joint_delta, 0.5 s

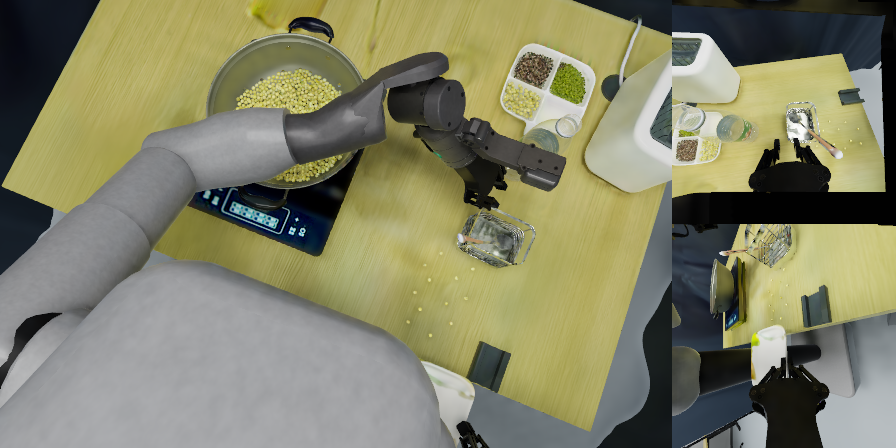R joints -13 89 -103 -106 109 -50 46, 15 -281 79, 56 60 -58, -4 -67 -74, 3. L joints -47 6 60 -81 -3 49 -57, 378 -186 159, -4 -65 -76, -100 7 0, 25. Camera 133 -8 887, 14 6 -99, 37 -93 0

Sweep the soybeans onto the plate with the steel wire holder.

R490463492539506492506497 L496494523517473490530501
